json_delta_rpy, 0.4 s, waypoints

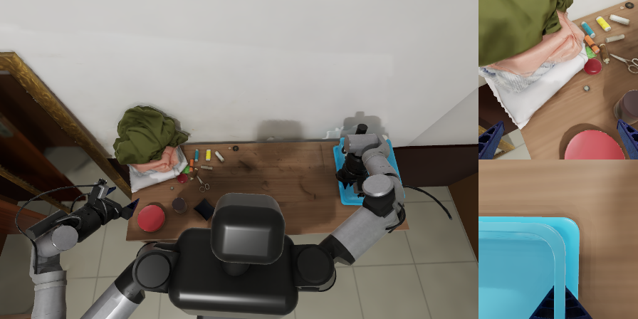R 359 -469 42, -32 -11 -94, -7 99 -10, 6. L 237 415 204, 74 -32 -59, -38 -92 1, 103. Camera -43 -9 1136, 43 1 -90, 4 -100 1

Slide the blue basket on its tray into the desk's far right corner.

{"right": {"position": {"x": 1.4, "y": -1.6, "z": 0.1}, "rotation": {"roll": 0.1, "pitch": 0.0, "yaw": 0.9}, "grip": 0.00}}
